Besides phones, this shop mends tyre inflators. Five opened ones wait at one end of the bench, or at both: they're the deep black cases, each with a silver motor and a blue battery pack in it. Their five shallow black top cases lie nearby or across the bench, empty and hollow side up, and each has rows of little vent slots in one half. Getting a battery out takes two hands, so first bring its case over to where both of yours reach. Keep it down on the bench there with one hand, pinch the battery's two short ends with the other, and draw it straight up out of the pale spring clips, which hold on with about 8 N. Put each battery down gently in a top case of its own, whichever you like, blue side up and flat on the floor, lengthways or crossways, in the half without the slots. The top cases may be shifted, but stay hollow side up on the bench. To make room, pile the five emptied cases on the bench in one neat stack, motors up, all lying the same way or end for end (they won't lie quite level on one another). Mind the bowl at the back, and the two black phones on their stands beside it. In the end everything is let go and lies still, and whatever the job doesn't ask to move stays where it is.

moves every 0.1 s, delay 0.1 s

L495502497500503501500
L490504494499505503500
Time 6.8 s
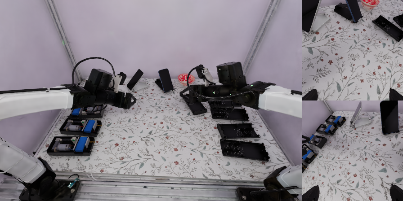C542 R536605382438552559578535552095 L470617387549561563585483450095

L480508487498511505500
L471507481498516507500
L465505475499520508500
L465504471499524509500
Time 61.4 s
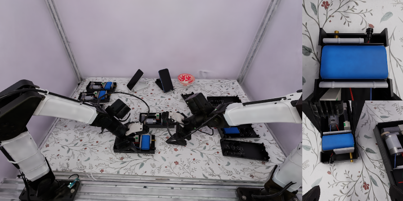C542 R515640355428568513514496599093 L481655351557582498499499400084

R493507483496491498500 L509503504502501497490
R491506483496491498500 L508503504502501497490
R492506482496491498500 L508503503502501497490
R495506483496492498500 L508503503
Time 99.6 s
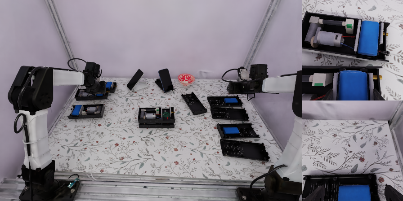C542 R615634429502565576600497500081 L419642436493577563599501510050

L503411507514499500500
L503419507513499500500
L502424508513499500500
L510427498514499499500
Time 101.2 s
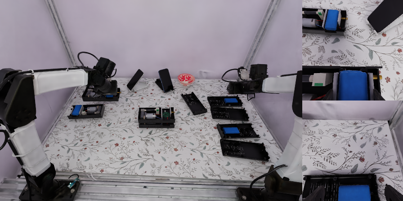C542 R615634429502565576600497500081 L444626412498576565600500503050

L519469472509496498500
L514469478509496498500
L517470476508497498500
L515470476508496498500
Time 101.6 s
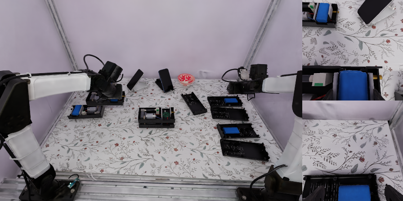C542 R615634429502565576600497500081 L453625403500576565600500501050

L518471471508496499500
L512472477508496499500
L513472476508496498500
L512473475508495498500
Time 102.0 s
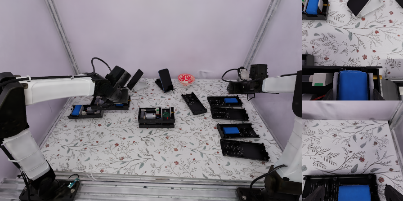C542 R615634429502565576600497500081 L461625394501576565600499499050

L515474471508495499500
L510474477507496499500
L512474476507496498500
L511474476507495498500
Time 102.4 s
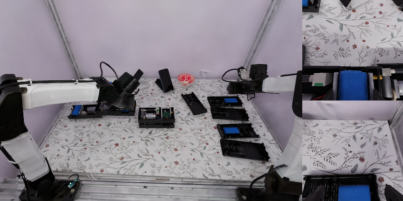C542 R615634429502565576600497500081 L469626385502577564600499497050

L514473472508495499500
L511472479508496499500
L514472479508496498500
L515471481508495498500
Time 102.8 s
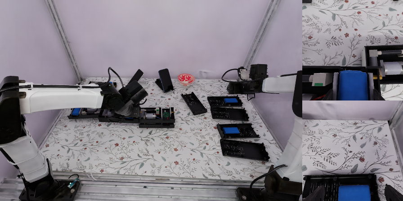C542 R615634429502565576600497500081 L474627376502577564600500496050

L520471478508495498500
L517472484508496499500
L517477482507496499500
L515479482507496501500
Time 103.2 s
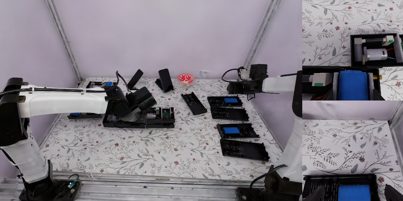C542 R615634429502565576600497500081 L482625367505577564600498495050

L518479477507496501500
L522485475507497501500
L522493474507497500500
L514495483507496500500
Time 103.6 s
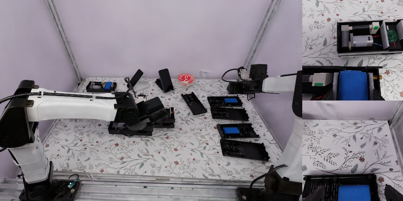C542 R615634429502565576600497500081 L491627357505577564600498494050

L506505494507495501500
L502511502508495500500
L499505507509496499500
L498512508509497500500
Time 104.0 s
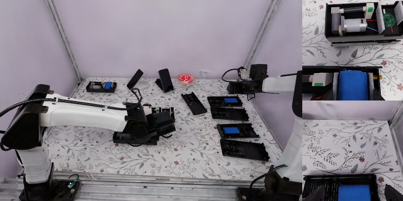C542 R615634429502565576600497500081 L493633353503578563600499496050

L498517507508498500500
L500509508508498500500
L500510508508498500500
L501507508508498500500
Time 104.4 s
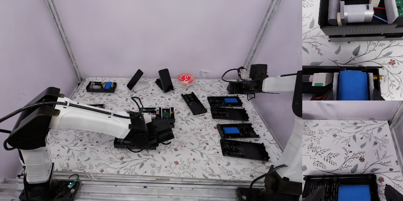C542 R615634429502565576600497500081 L493642353502578563600500497050

L500502508509498499500
L499503507508498500500
L498501507508498500500
L499497508508498500500
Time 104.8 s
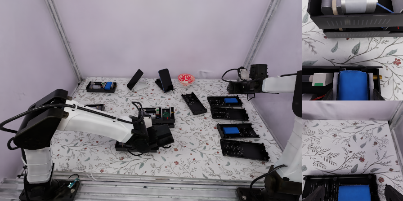C542 R615634429502565576600497500081 L494648353503578563600498497050

L498497507507499501500
L497496506507499502500
L497498504505499502500
L497500503504499502500
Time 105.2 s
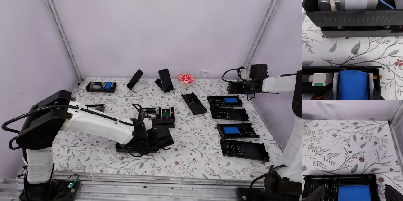C542 R615634429502565576600497500081 L494650353503577564600498497050

L497503501503499502500
L497505500
L497504500
L497503500
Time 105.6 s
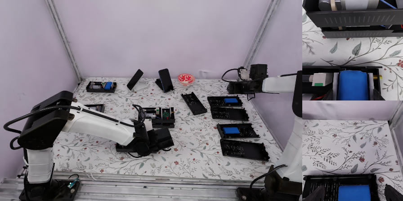C542 R615634429502565576600497500081 L493650353502575566600499497050

L497503500
L498503500
L498503500
L498502499
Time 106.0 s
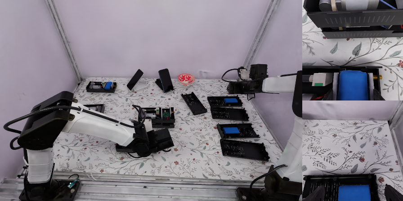C542 R615634429502565576600497500081 L493651354502575567600499497050

L498502499
L498502499
L498502499
L498502499
L498502499
L498502499
L498502499
L498502499
L498502499
L498502499
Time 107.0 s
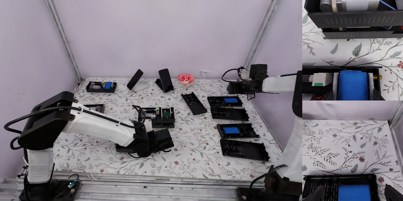C542 R615634429502565576600497500081 L493651354502574567600499498050

L498502499
L498502499
L498502499
L498502499
L498502499
L499502499498500501514
L499502499498500501513
L499501499498501501510
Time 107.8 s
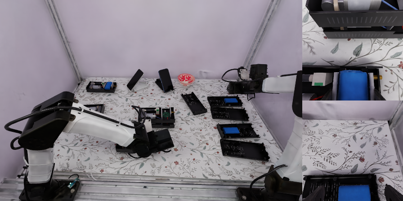C542 R615634429502565576600497500081 L493652353501575566600499500062

L500495501
L501491502
L501491502
L503484502502502498500
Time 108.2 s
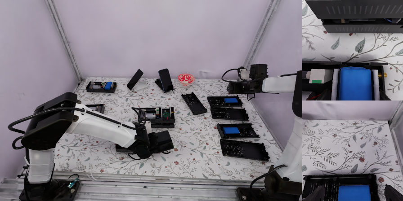C542 R615634429502565576600497500081 L492653353500576565600500500062

L504477502503502496500
R493499495499497500513 L506470503503501493500
R485499491499494500513 L507464503503501491500
R473499483499490500510 L505465503503501492500
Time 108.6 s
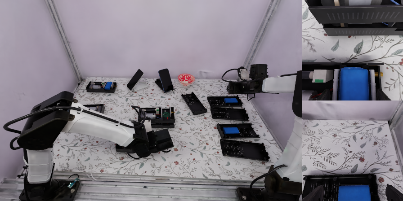C542 R615634429502565576600497500092 L493649353503575566600497499062

R462498475499486500500 L504469502503502495500
R456497471499484501500 L503475502502502497500
R452492471500482501500 L501478502502505498500
R452492471500481500500 L500477503503508498500
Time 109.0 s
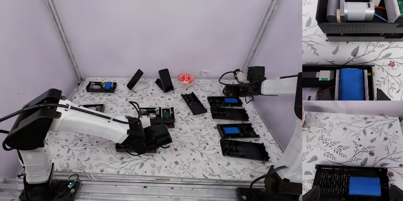C542 R606634423494565575599497510093 L493644353506575566600495497062

R450496468499481500500 L500474502503512498500
R460499473498484500500 L502478503503509497500
R461501472498484501500 L504483504503511496500
R461501470498484501500 L504489506504513496500
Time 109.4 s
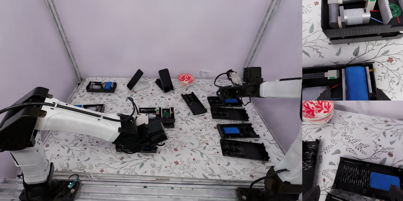C542 R595632418484565575597497523093 L491639352511574566599497487062

R455502464497482500500 L501492505504516497500
R461501470497485500500 L505488506504513495500
R460499471498484500500 L510484506505514493532
R461502469497484500500 L511484506505515493532
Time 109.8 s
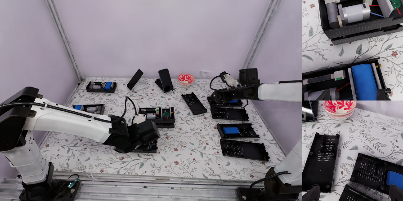C542 R585631412475565572594496535093 L488640352517574565597499475072

R456505463496482500500 L507487505505517494521
R464504468496485501500 L508486505504514494500
R464503468497484501500 L510485505505515493500
R463503467497484500500 L511485505505516493500
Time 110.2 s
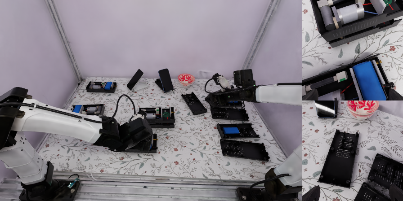C542 R576630406468566568589496546093 L486641352524574563593501464093

R456505462496482500500 L508486505505518493500
R463504466497484500500 L509485505504514493500
R465504466497485500500 L511483505505515492500
R466505465496485500500 L512483504505516492500
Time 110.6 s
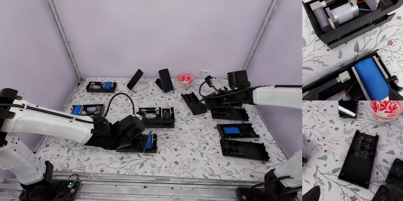C542 R566630400459566563582496557093 L484641352532573560587501452093

R459505461496482500500 L508485504506518492500
R467505467496485500500 L509484505505514492500
R468505466496485500500 L511482505506515492500
R468505465496485500500 L512482504506516492500
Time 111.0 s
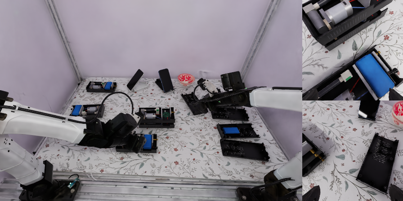C542 R555629394452566557574496567093 L482641353541573555580501440093

R460504460496482499500 L509484504506519492500
R468503465497485500500 L509484504505515492500
R469503466497485500500 L511482504506516491500
R469502467497485500500 L512481503506517491500
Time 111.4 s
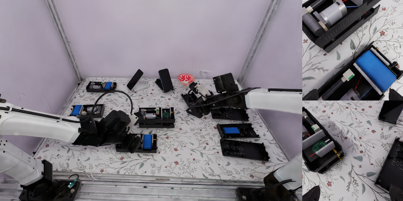C542 R545629387445567550565497576093 L480642353548572551571502430093

R461501463497482499500 L508482503506519491500
R468501467497485500500 L509482503506515491500
R468499470498485500500 L510481502506517491500
R468497472498485500500 L511482501506518491500
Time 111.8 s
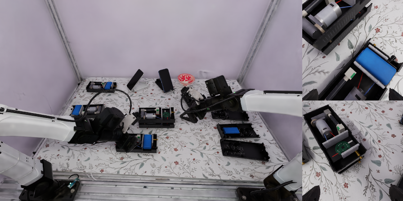C542 R536630379440568542555497584093 L478642353555571544562501421093

R460496468498482500500 L508482503507520491500
R467498472498485500500 L509482503506516491500
R469502471497485499500 L510481501507517491500
R469505470496485498500 L510481501507519491500
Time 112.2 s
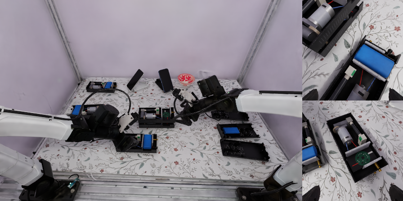C542 R526627373435568535545496589093 L477642353560570538553501415093

R462503467496482498500 L507482502507520491500
R469502472497485499500 L507482502507517491500
R470502471497485499500 L508482500507518491500
R470503470497485499500 L508482498507519491500
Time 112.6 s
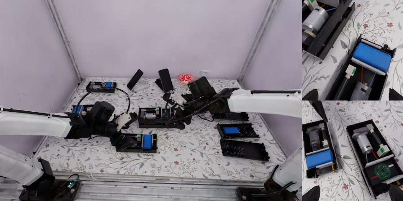C542 R516627367432569526532496595093 L475642354566569530540501408093

R463502466497482499500 L505482500507521490500
R470503470497485499500 L506483500506517491500
R472508470496485499500 L505485498505519492500
R472513470496485498500 L505487496505521492500
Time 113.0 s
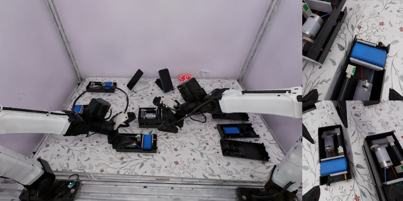C542 R506627361429569517520496598093 L474640354572565522527503404093

R469515469497484498500 L502488498505522493500
R475522472497486498500 L503493499504521493500
R486524478497489499500 L506496498504520493500
R493523486498493500500 L508495500504518492500
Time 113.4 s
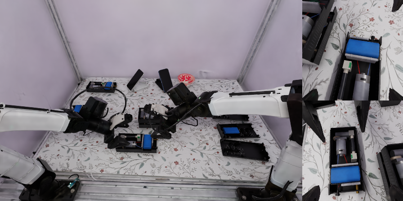C542 R498632355430571509510497600093 L471643353575565511513502401093

R495521489498494501500 L509492502505515492500
R496521487498494501500 L509489504505513492500
R498519486498495500500 L511486504505510492500
R499518485498495500500 L511488505504508492500
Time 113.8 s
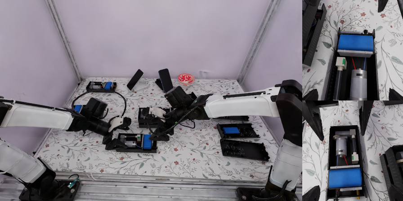C542 R497635355429570508509497600093 L471645352577564505504503400093

R500517485498495500500 L511490505504506493500
R501518486497495499500 L510493506503505493500
R502521487497496499500 L510494507503505493500
R502521486497496499500 L510495508504505492500
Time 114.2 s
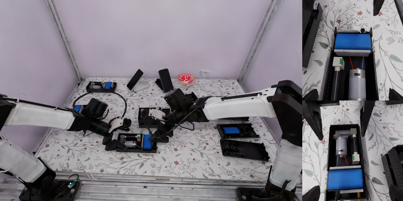C542 R496638355429570508508496600093 L471646352577564502501502400093

R502518486497496499500 L510493507504504492500
R502514487497496499500 L510490507504504492500
R501511487497496499500 L510489505504503493500
R501511487497496499500 L509490504503503493500
